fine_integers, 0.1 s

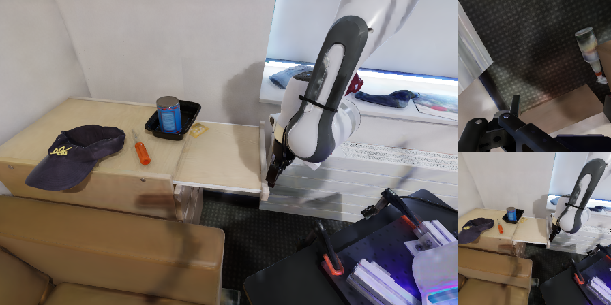R 429 46 -53, 3 -3 -100, -52 85 -4, 89. Camera 62 429 478, 66 -36 -66, -43 -90 6
42934,4630,-5313,-8414,30012,-548,8890

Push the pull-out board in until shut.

45491,9981,-6422,-7760,29293,-326,8920
